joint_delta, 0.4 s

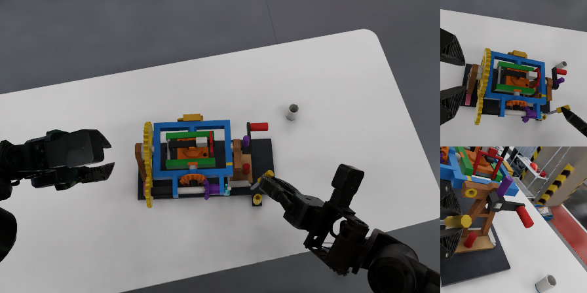R joints 16 -64 18 -132 -101 0 -29, 424 -184 139, 74 37 -56, -9 -77 -63, 16. L joints -78 60 -61 -128 25 60 -58, 472 127 316, 29 -45 -85, -95 -3 -31, 29. Camera 149 -28 1099, 36 -7 -93, -18 -98 0

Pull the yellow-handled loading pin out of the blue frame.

R481476542489664538497484 L500500500500500500500501
